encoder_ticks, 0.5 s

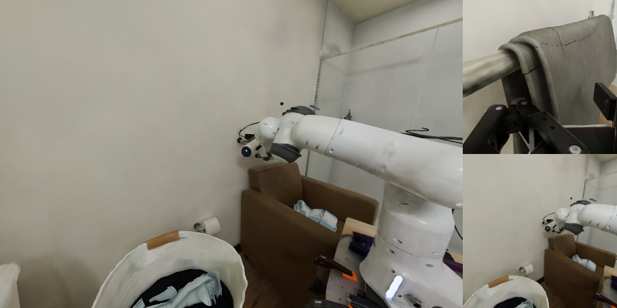R joints 6 74 -62 -67 -63 156 -47, 757 -521 238, 32 -95 -4, -95 -32 -1, 66. Camera 111 537 446, 65 -73 -22, -74 -67 1
2121,2895,1344,1286,1329,3823,1513,66

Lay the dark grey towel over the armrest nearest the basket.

2101,2869,1369,1295,1337,3834,1459,23
